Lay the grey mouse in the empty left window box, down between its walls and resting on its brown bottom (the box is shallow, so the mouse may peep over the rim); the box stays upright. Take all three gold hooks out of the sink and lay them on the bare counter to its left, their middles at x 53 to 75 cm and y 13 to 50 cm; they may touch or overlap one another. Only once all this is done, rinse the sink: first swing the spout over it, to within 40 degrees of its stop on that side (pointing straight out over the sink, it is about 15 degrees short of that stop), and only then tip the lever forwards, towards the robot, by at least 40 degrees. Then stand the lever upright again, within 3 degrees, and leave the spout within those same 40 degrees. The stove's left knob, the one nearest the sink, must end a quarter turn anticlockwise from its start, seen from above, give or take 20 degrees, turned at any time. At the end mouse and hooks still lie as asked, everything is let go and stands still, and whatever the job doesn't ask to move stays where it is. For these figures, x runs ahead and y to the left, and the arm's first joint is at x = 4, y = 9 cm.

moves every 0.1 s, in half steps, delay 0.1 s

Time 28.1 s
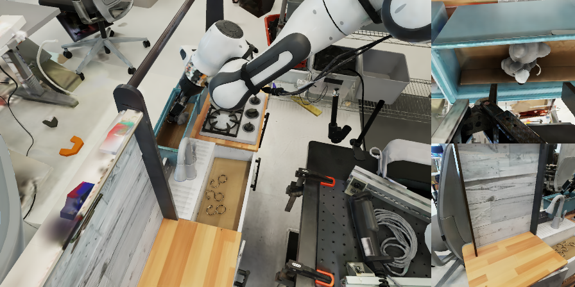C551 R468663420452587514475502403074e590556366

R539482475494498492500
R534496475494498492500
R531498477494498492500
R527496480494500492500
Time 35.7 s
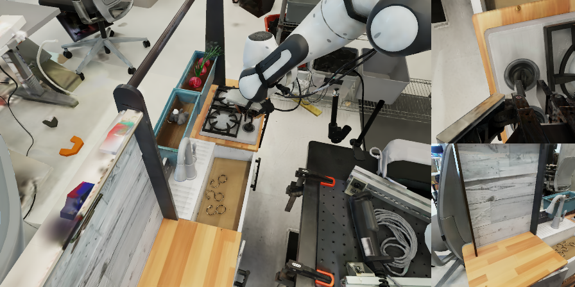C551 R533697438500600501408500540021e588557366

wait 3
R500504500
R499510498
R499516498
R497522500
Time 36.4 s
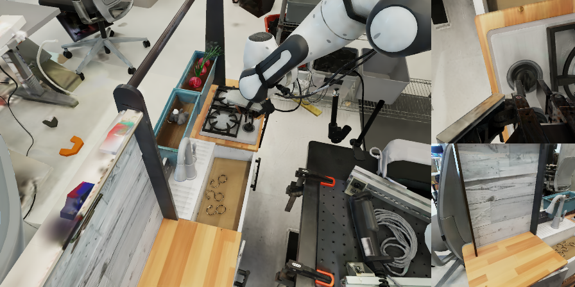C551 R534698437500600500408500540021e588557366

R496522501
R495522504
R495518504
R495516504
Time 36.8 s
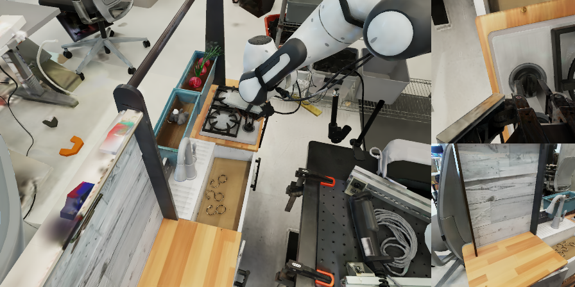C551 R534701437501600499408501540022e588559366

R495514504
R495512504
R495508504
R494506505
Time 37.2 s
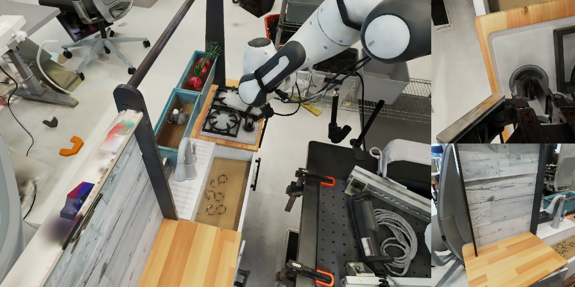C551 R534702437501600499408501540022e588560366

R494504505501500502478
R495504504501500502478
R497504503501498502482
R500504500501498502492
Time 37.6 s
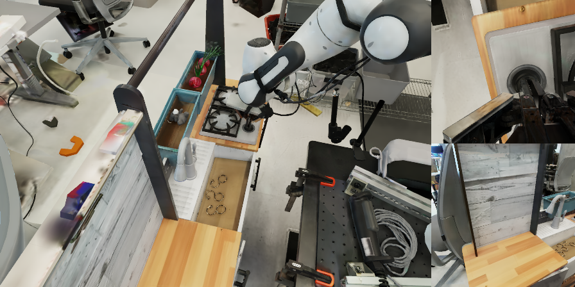C551 R534703437501600499408501540008e588561366

R500504500501498502492
R500504500501498502492
R500504500
R500504500
R500504500
R500504500
R500504500501480502492
R500504500501460502492
R500504500501436502492
R500504500501420502492
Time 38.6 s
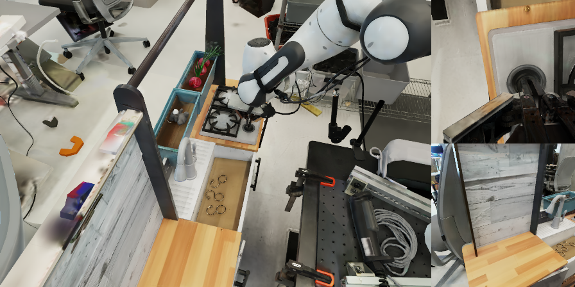C551 R534703437501600500405501530008e588561367

R500504500501408502492
R500504500500400503492
R498504501500394503492
R498504501500392503492
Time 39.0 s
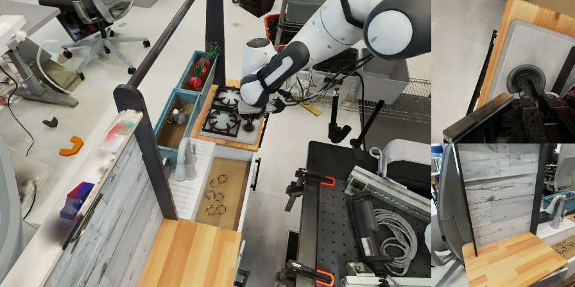C551 R534703437501600500401501486008e590561368

R498504501500390503492
R498504501498392501492
R498504501498396501492
R498504501498400501492
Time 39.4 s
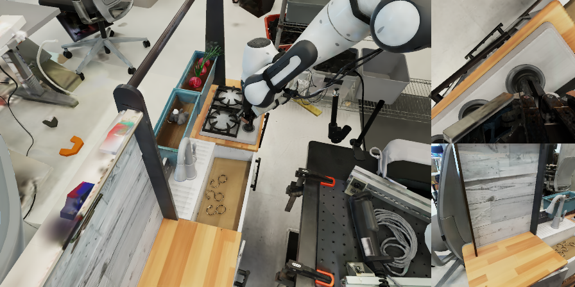C551 R534703437501600500419501442008e594561371

R498504501498410501492
R498504501498418501492
R498502501498444501492
R498500501498466501492
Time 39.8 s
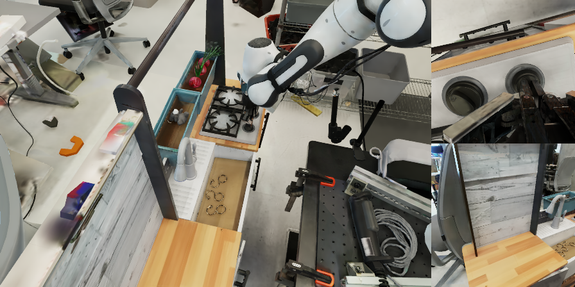C551 R534703437500600500456500410008e597561373

R498498501500482500492
R498496501500490500492
R498496501500492500540
R498494501500494500540
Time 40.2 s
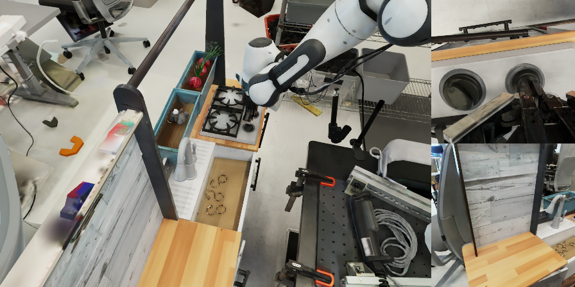C551 R534703437500600500465500407009e598562374

R498480501500494500538
R500462503500496500528
R501438504500496500519
R504416505502496499510
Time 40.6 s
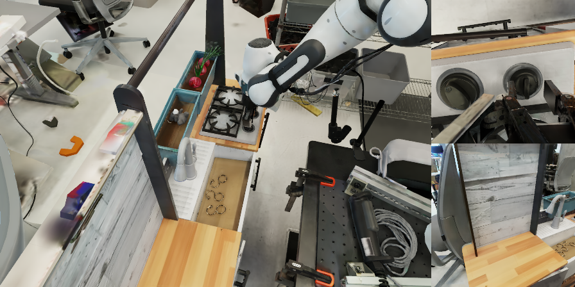C551 R533702437499600500465499406042e598561374

R507422502
R510436497499494496500
R514456489497496497500
R515470487
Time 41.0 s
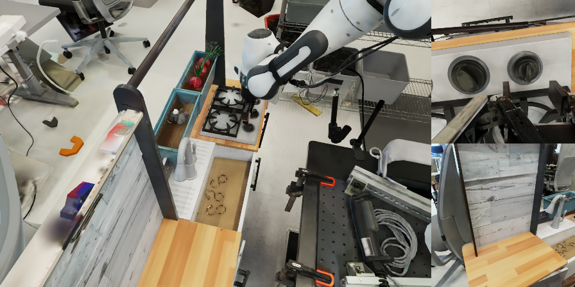C551 R532696439499600501465500406048e599558373

R515476487
R514474489
R512474493
R509478495
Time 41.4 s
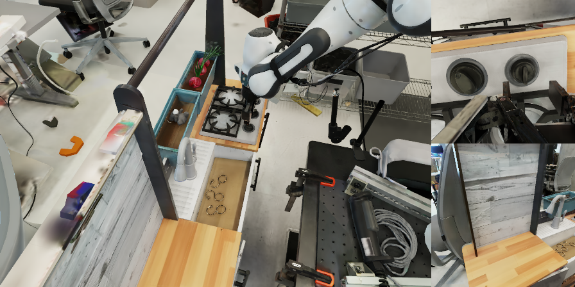C551 R533695437499600499465499406048e600557373

R506486498
R502496499
hold
R498506501
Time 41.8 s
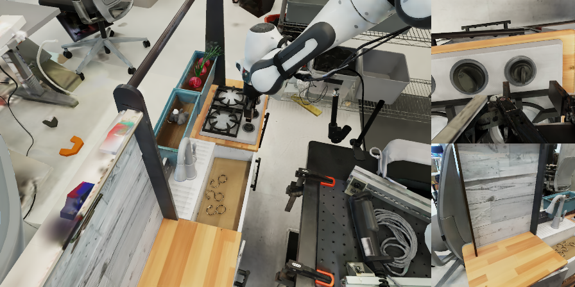C551 R534692437500600499467499406048e601554373

R497506503
R497504505
R497504505
R497504505
R497504505
R497504505
R497504505
R497504505
R497504505
R497504505
R497504503
R498504501
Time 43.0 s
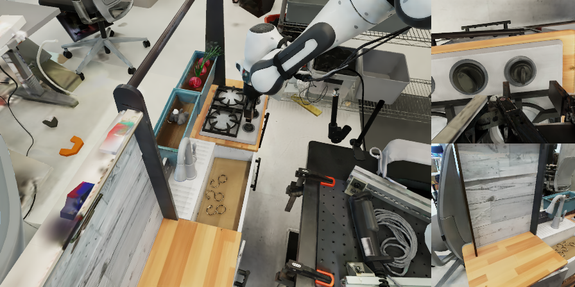C551 R534692437500600499467499406048e601554373

hold
hold
hold
hold
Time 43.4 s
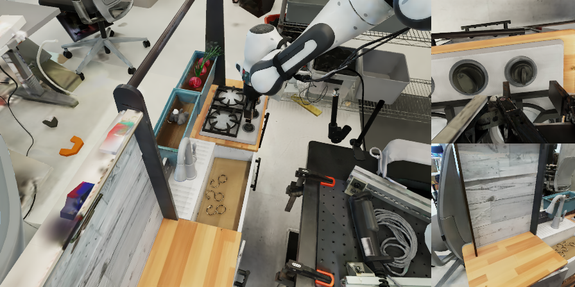C551 R534693437500600499467499406048e601554373

hold
R488504479503500503500
R477510459505500506500
R464516434508498509500
R460520414509498511500
R461518405509498511500
R466516406509500511500
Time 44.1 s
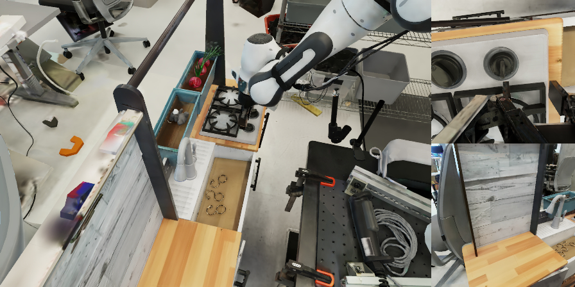C551 R528695431495600502467500406048e599554372

R470510408509500511500
R474506410510500512500
R489498434509500508500
R492504437508500506500
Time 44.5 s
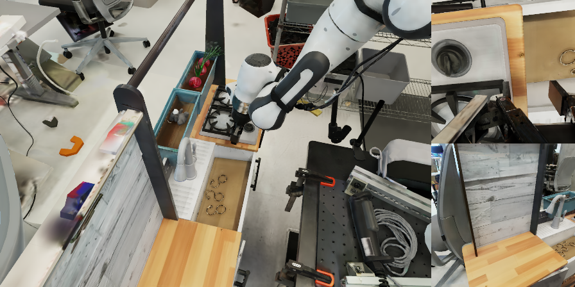C551 R519701416488599506467501406048e593555368

R490514438507500505500
R482524432507500505500
R489518446505500503500
R485534450505500503500
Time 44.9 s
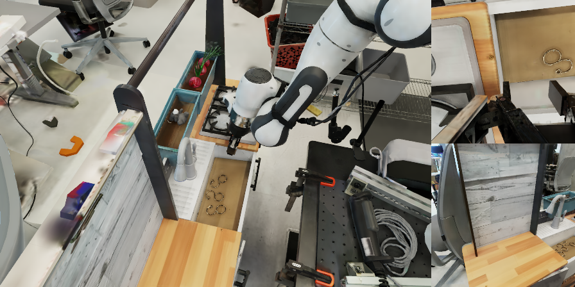C551 R515704407485598508467503406048e588555364

R484548456
R483564454504502505500
R488552466
R482556476
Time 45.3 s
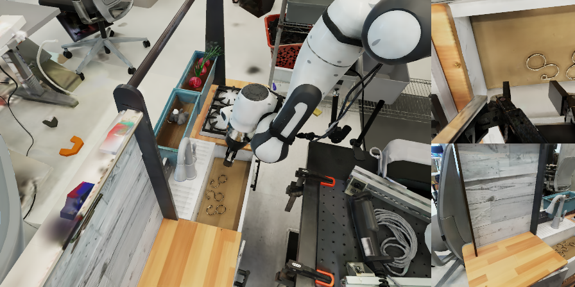C551 R513710400484598509468504405048e583558361

R481552487
R481550493
R482546494
R486542496
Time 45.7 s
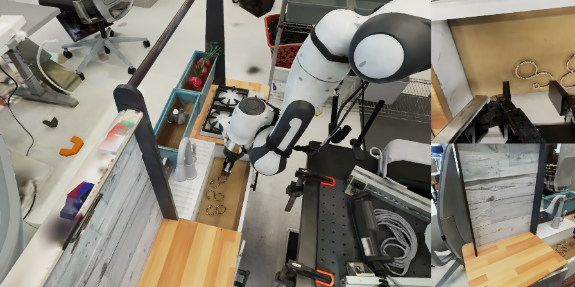C551 R511717395483598509468504405048e579564359

R490528500
R491522505
R492518509
R492518509
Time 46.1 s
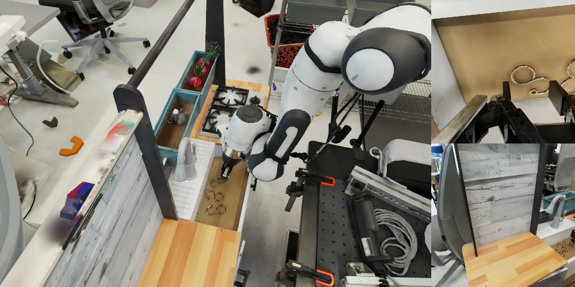C551 R509723394483598509468504405048e577569358

R494522508
R495524507
R495524507
R495516507
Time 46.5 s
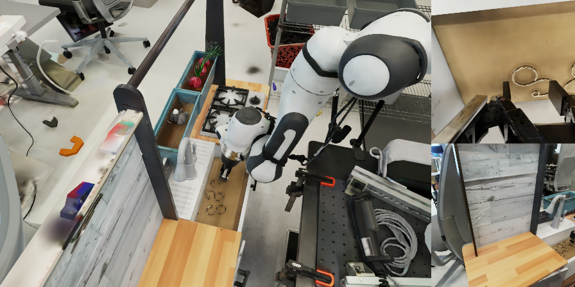C551 R509725395483598510468504405048e577572358

R497510505
R497504505
R498502504
R498500504
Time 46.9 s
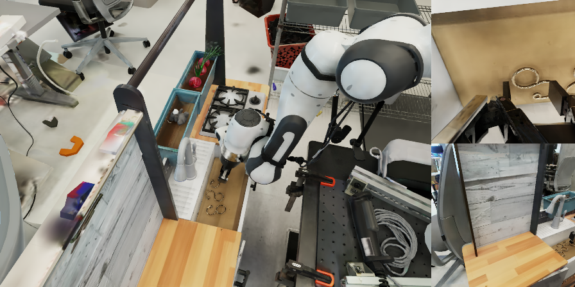C551 R508727395483598510468504405048e576574358

R501500504
hold
hold
hold
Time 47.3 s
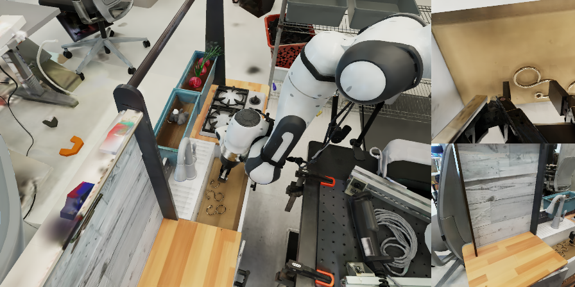C551 R508727395483598510467504406048e576574358

hold
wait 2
R499510498
R497520497501498502500
R494528499
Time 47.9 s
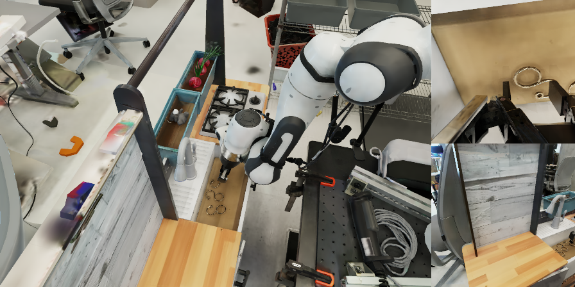C551 R508727395483598511466504406048e576575358

R493532501
R490532503
R489530506
R488524507
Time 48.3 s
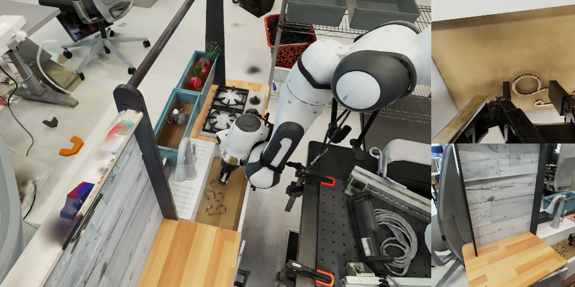C551 R508731395482598511466504406048e575578357

R491522508
R491516508
R494514505
R497514503
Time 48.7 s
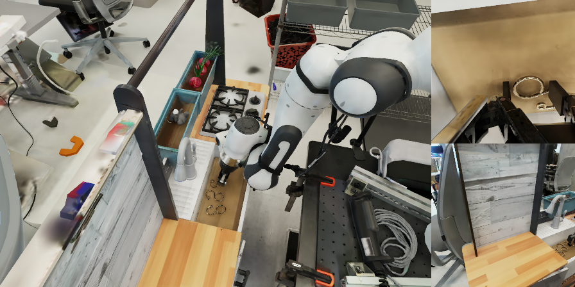C551 R507733395481598511466505406048e575581357

R498514501
R500514500
R502514499
R503514497499498498460
